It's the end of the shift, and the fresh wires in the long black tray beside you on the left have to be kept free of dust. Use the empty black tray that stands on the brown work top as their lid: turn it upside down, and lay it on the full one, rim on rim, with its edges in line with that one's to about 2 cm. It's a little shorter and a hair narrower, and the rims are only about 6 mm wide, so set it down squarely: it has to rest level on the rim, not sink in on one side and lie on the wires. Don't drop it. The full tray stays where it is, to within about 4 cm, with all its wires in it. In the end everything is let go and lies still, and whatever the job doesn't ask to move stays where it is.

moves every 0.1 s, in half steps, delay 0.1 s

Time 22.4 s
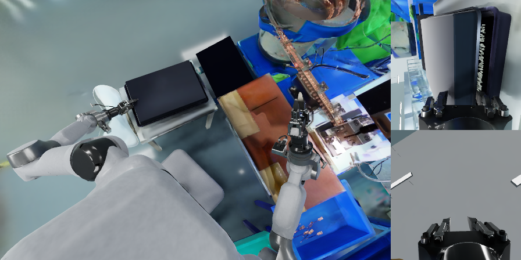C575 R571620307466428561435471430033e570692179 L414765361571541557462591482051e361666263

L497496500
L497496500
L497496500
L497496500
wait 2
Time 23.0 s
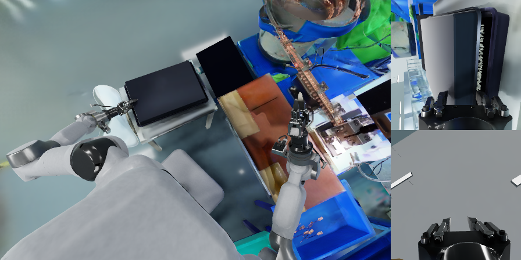C575 R571620307466428561435471430033e570692179 L414765361571541557463591482051e361666263

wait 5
L500498506501500499490
L498496510
L500496511503502500490
L501496510
L504496507
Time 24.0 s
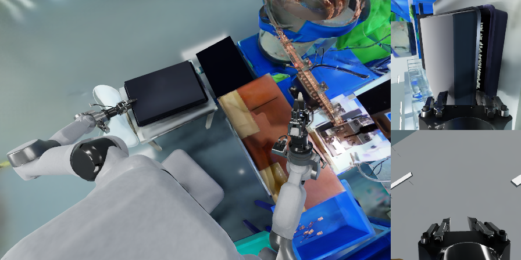C575 R571620307466428561435471430033e570692179 L412765362571541557463591482051e361666264

L505496506
L505496506
L505496506
L504496504
L506496503
L504496502
L503496503
hold
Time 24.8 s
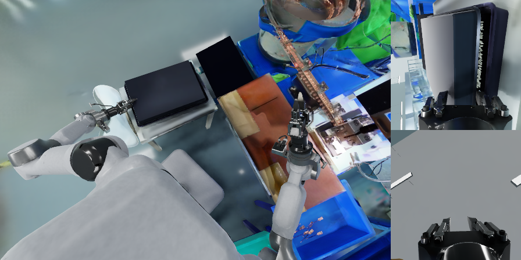C575 R571620307466428561435471430033e570692179 L413765362572540557463591483050e361666264

hold
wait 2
L501498501501500499514
L500500500501500499509
L501500499500500500506
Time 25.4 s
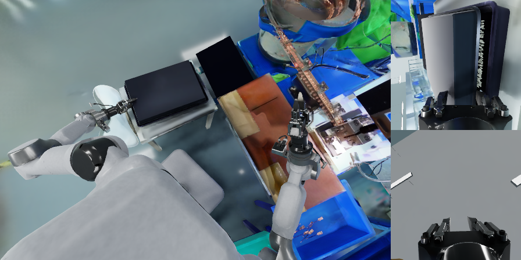C575 R571620307466428561435471430033e570692179 L413765363572540557463591483054e361667265

L499504496
L499504496
L499502496
L493500493
L485498490497500503500
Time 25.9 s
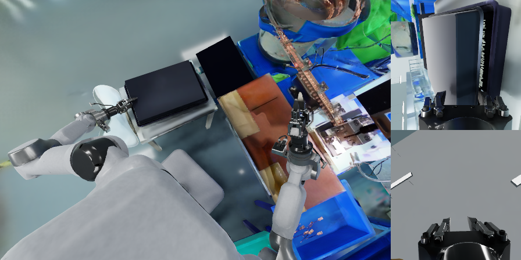C575 R571620307466428561435471430033e570692179 L413765363572540557463591483058e361666265

L479498490
L479494492
L476488495
L472486494
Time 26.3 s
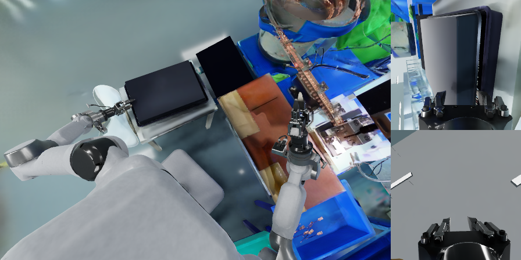C575 R571620307466428561435471430033e570692179 L409764360571541557462591482058e360664264

L466482485
L461478476
L456470465e482452495
L452462460e479442492
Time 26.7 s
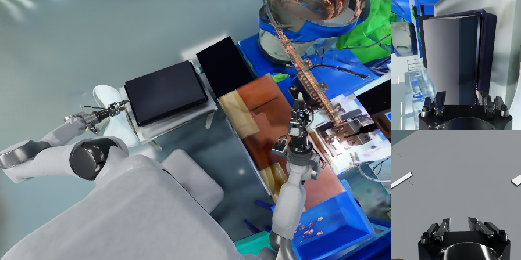C575 R571620307466428561435471430033e570692179 L402760356571541557462591482058e358659262

L461466465
L468470475
L486480488
L494494497
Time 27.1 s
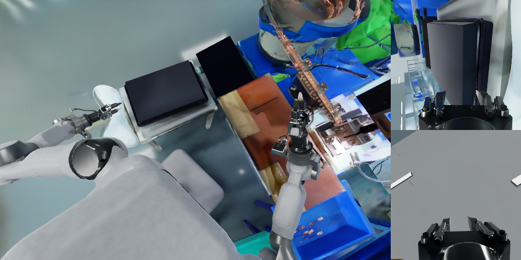C575 R571620307466428561435471430033e570692179 L395754350571541557462591482058e355651260

L503496503
L501496504
L501498501
hold
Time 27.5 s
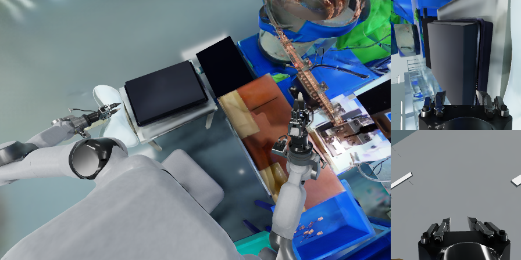C575 R571620307466428561435471430033e570692179 L395754350571541557462591482058e355650260

hold
hold
hold
hold
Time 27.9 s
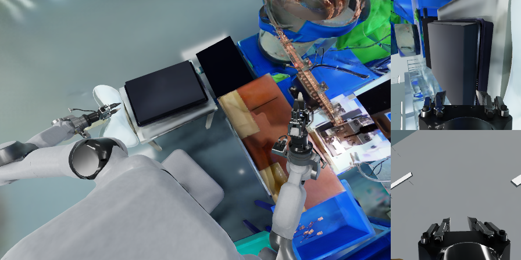C575 R571620307466428561435471430033e570692179 L395753350571541557462591482058e355650260

hold
hold
hold
hold
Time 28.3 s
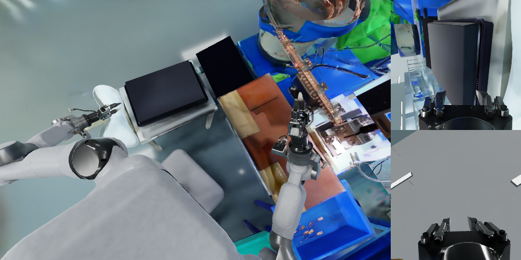C575 R571620307466428561435471430033e570692179 L395753350571541557462591482058e355650260

hold
hold
hold
hold
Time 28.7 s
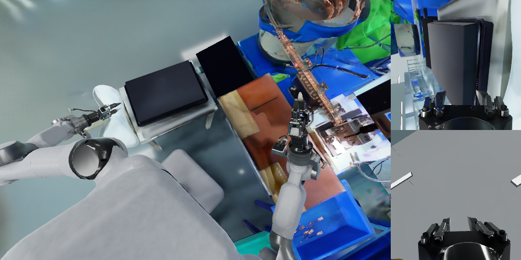C575 R571620307466428561435471430033e570692179 L395753350571541557462591482058e355650260

done
